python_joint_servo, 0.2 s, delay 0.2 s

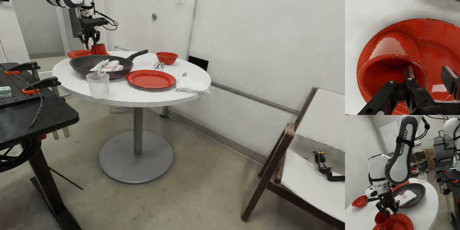R joints 45 44 -15 -106 23 155 -74, 577 330 79, 11 6 -99, -99 2 -11, 42. Camera 15 -763 336, 69 50 -52, 64 -76 11
arm.servo_j([0.785, 0.769, -0.264, -1.842, 0.399, 2.706, -1.296])
arm.gripper.move(0.042)

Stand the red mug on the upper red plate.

arm.servo_j([0.777, 0.800, -0.255, -1.806, 0.395, 2.718, -1.300])
